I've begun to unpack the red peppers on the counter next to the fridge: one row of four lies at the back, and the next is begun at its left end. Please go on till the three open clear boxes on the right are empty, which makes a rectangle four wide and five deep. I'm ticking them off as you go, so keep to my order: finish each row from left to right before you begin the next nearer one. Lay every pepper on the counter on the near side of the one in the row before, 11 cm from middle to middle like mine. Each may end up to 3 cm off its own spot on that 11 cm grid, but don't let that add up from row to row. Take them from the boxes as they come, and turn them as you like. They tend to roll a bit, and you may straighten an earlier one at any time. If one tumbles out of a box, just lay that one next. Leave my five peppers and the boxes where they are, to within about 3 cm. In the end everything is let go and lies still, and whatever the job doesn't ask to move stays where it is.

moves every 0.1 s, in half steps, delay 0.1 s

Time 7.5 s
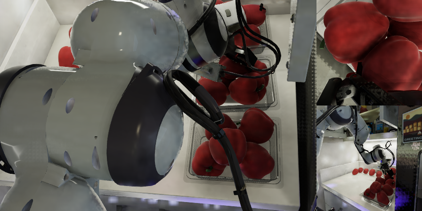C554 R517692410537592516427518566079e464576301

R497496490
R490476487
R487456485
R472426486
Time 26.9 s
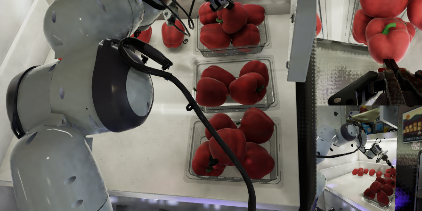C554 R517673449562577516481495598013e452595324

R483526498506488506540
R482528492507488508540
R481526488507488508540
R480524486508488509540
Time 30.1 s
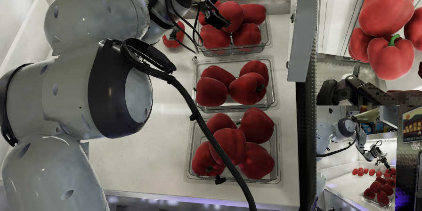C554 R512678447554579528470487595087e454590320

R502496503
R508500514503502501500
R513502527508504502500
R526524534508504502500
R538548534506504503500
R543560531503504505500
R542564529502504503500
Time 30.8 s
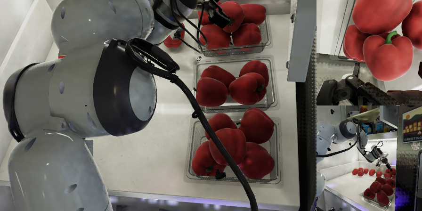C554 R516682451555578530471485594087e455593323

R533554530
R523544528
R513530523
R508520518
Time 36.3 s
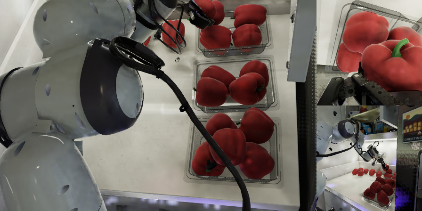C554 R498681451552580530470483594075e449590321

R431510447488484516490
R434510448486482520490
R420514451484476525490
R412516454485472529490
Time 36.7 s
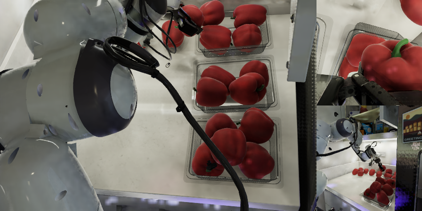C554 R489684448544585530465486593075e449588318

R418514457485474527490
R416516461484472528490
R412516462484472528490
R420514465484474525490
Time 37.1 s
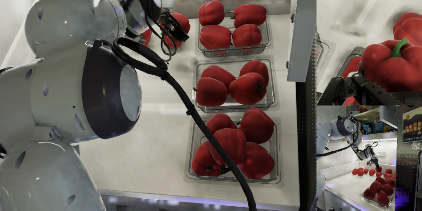C554 R477687446528592528455487588075e451586317

R417516467483474526490
R412518470483472526490
R422512473483474523490
R418514482484472525490
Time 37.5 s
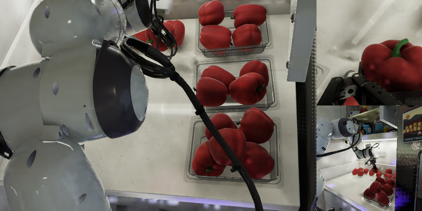C554 R464691443513596523446487583075e452587317

R416516490483472526490
R426518496485474522490
R428530502484474525490
R425544506483472526490
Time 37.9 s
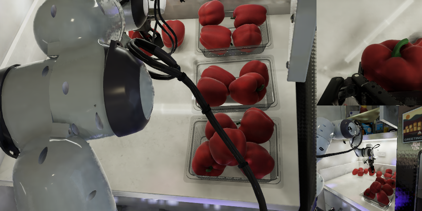C554 R453693442499599517437486576075e454589319

R435542507484476525490
R445552508486476524490
R455554510487478521490
R461552508489478520490
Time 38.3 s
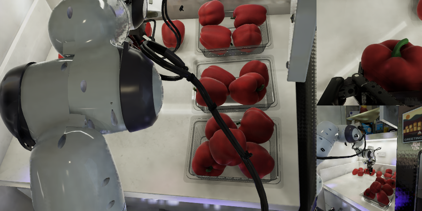C554 R444700442485599509430484569075e456594324

R470542508491482517490
R478536506494488513490
R484530504493492508490
R487526501495494507490
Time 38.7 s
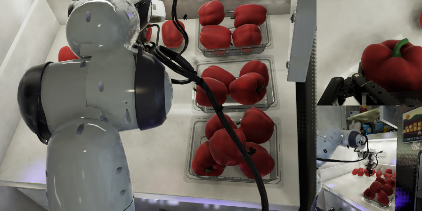C554 R441707443479598504427482565075e457600328

R488522500496494505490
R490518499496494505490
R492516498498496504490
R492516498
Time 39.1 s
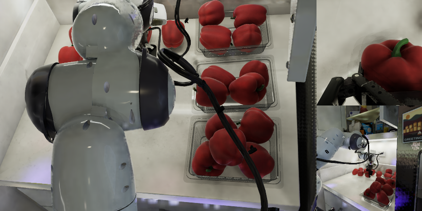C554 R440710444477597502426481564075e458603330

R494518497
R494514497
R495508498499498503514
R493504499499498503512
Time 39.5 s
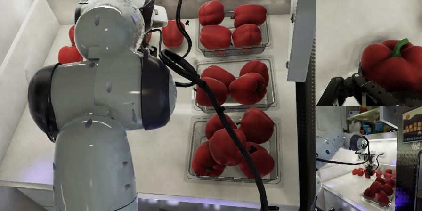C554 R440712443477597502425481564075e458604330

R495506498499500503512
R494504497499500503506
R494504497
R494502497
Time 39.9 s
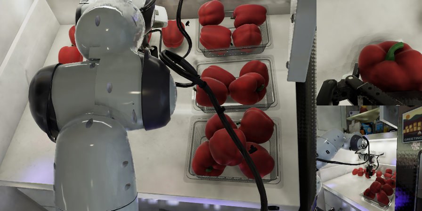C554 R440712444476597502426481564087e458604331

R496502498
R496502498
R498502497
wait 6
R507478501
R513456502
R527420503502500496500
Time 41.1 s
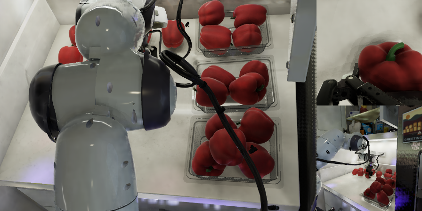C554 R439712444475597501426480564087e458604330

R541388504504498495500
R566380506515492487500
R586386509527486478500
R601418507532482471500
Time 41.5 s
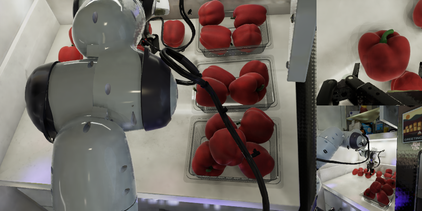C554 R445698447477597507423478560087e459599327

R609446505533482465500
R594470500528486468500
R594476500526486469500
R597476505528484468500
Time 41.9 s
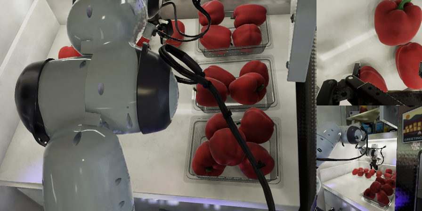C554 R458692450488597520417479551087e461594323

R593472505527484471500
R596468508526484469500
R597466509526484469500
R595466510523484468500
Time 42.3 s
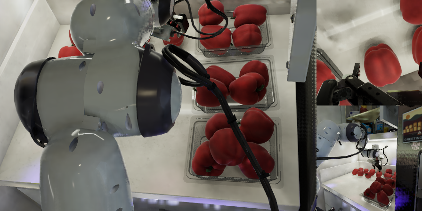C554 R472690454498595533411484542087e462592321

R596464512522482469500
R597464514519482469500
R596464515517482470500
R579468513513484474500
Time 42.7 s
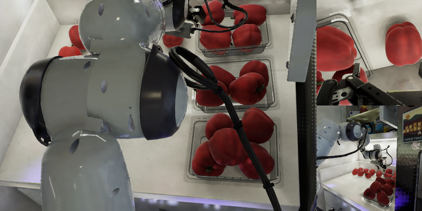C554 R485688457507591542406492534087e464591320

R567472513510488481500
R556476514507490484500
R553476516506492485500
R549478521506494487500
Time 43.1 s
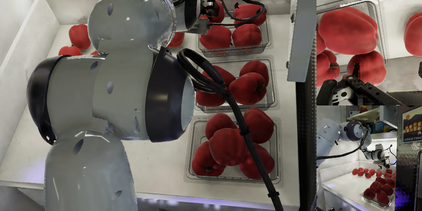C554 R494686457510589544404497529087e466591320

R542478522506494487500
R536482523506494490500
R533484522506496490500
R532486523506496490500
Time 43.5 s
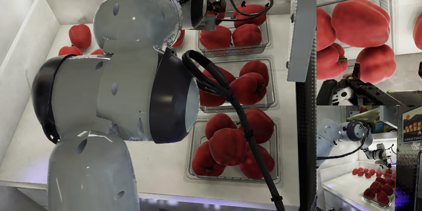C554 R498684458512589545404499527087e468592320

R532486523506496490500
R531486522506496490500
R525486520504496491500
R520486519505498493500
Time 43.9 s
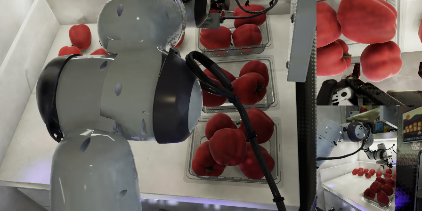C554 R500684459512588546404500526087e468593320

R516486516505498493500
R513488515505498493500
R513488515505498493500
R513488515505498493500
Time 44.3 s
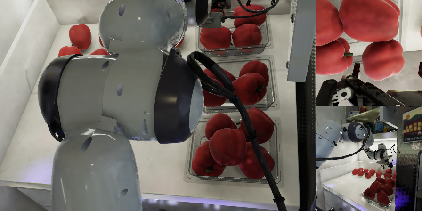C554 R501684460513588546403500526087e469593320

R511490512503498494500
R509494508
R505496504
hold
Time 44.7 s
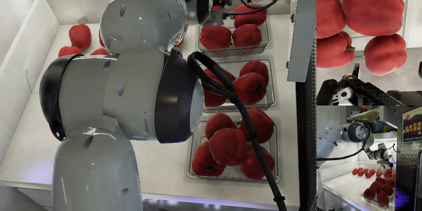C554 R502682461515587548403503525087e469594321

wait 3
R501504511
R506508522
R511532535
R513558543
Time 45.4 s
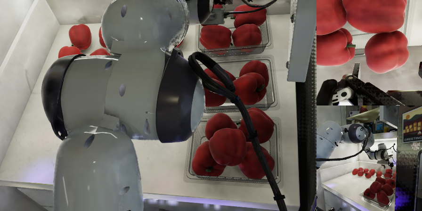C554 R503683463515586548403503525087e469596323

R513572543
R511574544
R509562541
R510546538
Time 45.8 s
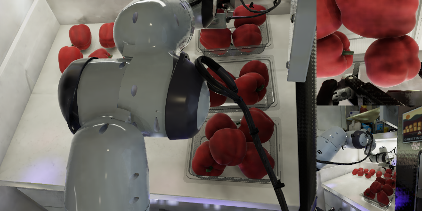C554 R505694468515587547403503525087e471604328

R508530530
R508518523
R504508507500500500460
R498506492498500501460
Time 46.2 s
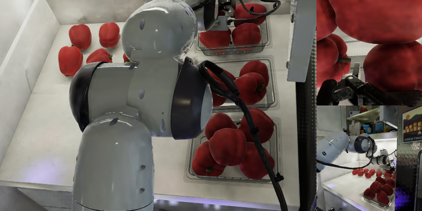C554 R506697472515586548403502525084e471609331

R498506488498500501460
R498506488498500501460
R497508486498500501460
R497508486498500501460
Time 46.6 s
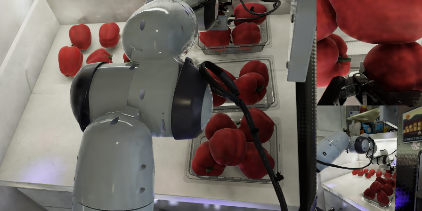C554 R506697472515586549403502525073e471610331

R497508486498500501460
R497508486
R497508486
R497508486
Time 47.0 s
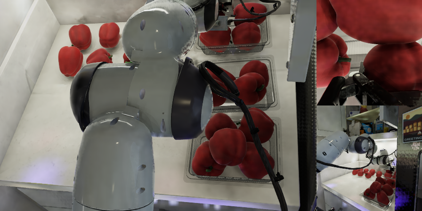C554 R506697472515586549403502525073e471609330

R497508486
R496486481
R493466476
R488430475
R482394473
R483404475
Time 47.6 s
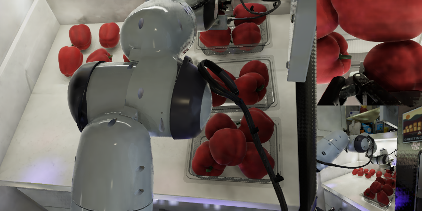C554 R505692471515585550403503525073e471606329

R486430476
R489464476495500503490
R494486481495500503490
R494494485495500503490
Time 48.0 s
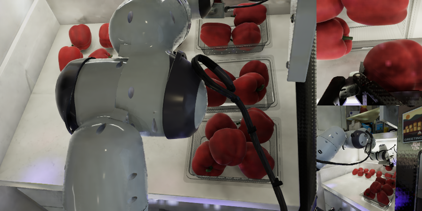C554 R504684470516585549403503525073e469602327

R495492487
R497488490
R496486493
R497490495
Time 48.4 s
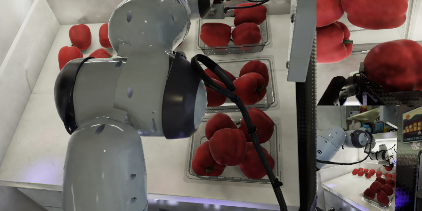C554 R504684469515586548403503525073e469601326

R496496498
hold
R498504501
R499504503
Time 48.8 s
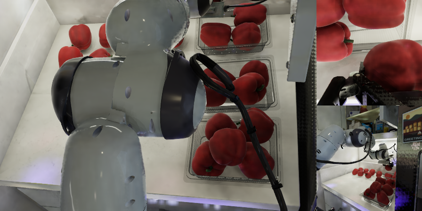C554 R504683468515587547403503525073e469600325

R499502503
R500500504
R500500504
R500500504
R500500504
R500500504
R500500504
R500500504
R500500504
R500500504
R500500504
R500500504
R474496494
R446492482
R433490476
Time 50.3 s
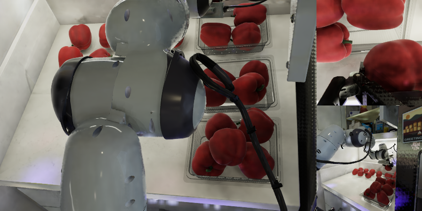C554 R501683468514587548403503524073e468599325

R420490460502506503490
R418488448501510506490
R425490441501512506490
R428496430502516515490
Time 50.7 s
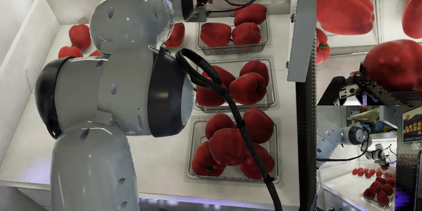C554 R488682466511586549403499524073e464595323

R432502424502520524490
R449506430502520524490
R449514423496520530490
R446522418491520537490
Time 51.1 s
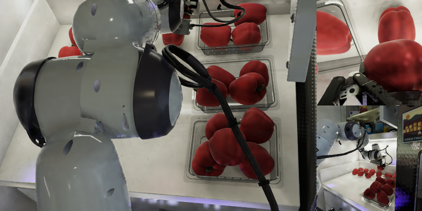C554 R478684460505587549406488531073e462590319

R461518430492516530490
R469524430485514529490
R473530428478514531490
R471540429471514535490
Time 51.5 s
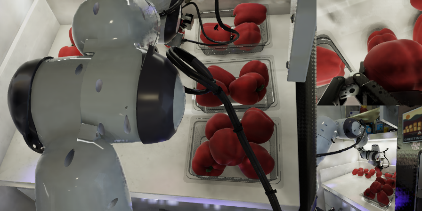C554 R472688452494589545412474539073e464587316

R473546432467512535490
R479550443464512534490
R483552454461512533490
R487556473461514533490
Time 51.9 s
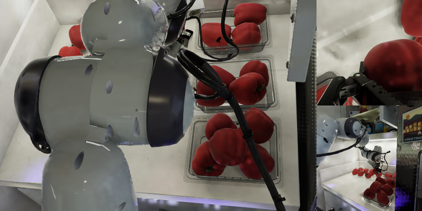C554 R468695442480593530419467549073e467588316

R491554489464514530490
R496546500470514524490
R498542508479512516490
R499534510486510512490
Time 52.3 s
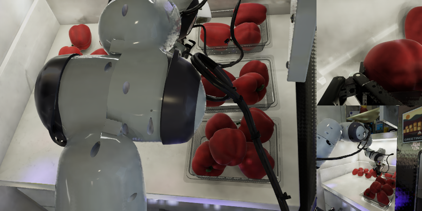C554 R467702439470594517425466557073e470593320

R498528508489508509490
R498524505491508508490
R499518503491506505490
R501516502493506504490
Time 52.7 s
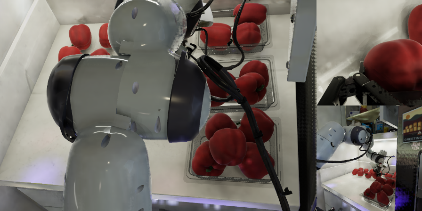C554 R467706440467593515427465558073e471596322

R503518501493506504490
R503518501495506503490
R503514501495506503515
R503510501495506503515
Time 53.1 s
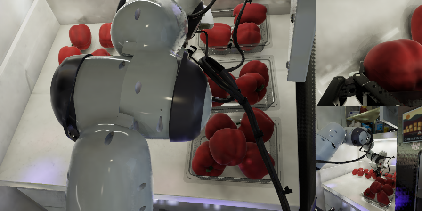C554 R466708440467593514427465559073e471597323

R504506502497506502515
R504504502497506502508
R504504502497506502500
R504504502497506502500
